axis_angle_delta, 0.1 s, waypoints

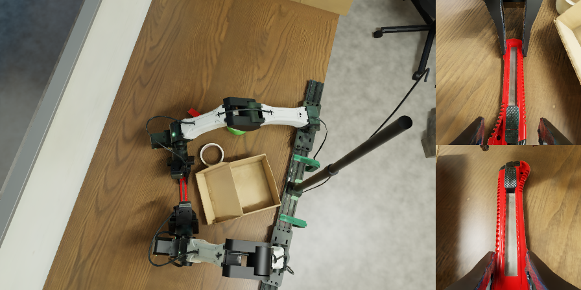R 404 87 14, -29 80 -52, 94 34 0, 23. L 367 188 51, 30 -71 -63, -94 -33 -7, 43. Camera 231 225 1322, 6 -23 -97, -96 -27 0

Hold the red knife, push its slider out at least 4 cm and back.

right position: 0.2 -0.1 -0.3; rotation: -0.96 -0.25 -0.14 1.5; gripper: 0.0
left position: 0.0 0.0 0.2; rotation: 0.93 -0.14 -0.34 1.0; gripper: 4.2
